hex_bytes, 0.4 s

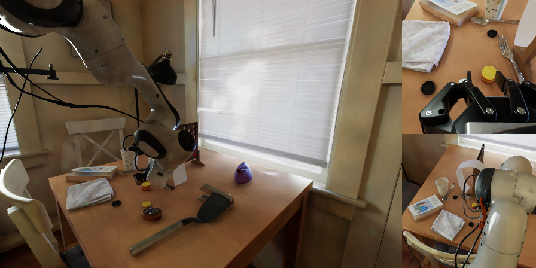R -229 372 747, -56 64 53, 71 4 70, 48. Camera 429, 0 23 97, 100 0 0

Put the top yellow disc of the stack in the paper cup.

7F97F67F77FE7F77F872C
